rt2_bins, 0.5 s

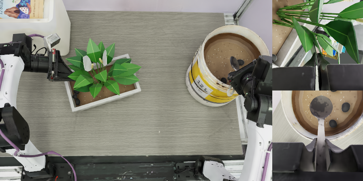R 294 -351 329, 68 -23 -69, -63 -67 -40, 15. L 327 184 228, 8 -93 -37, -4 -37 93, 0. Camera 3 0 1054, 31 -4 -95, -1 -100 4

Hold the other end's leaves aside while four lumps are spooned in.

0 141 124 124 147 150 107 255 128 128 128 128 128 128 255
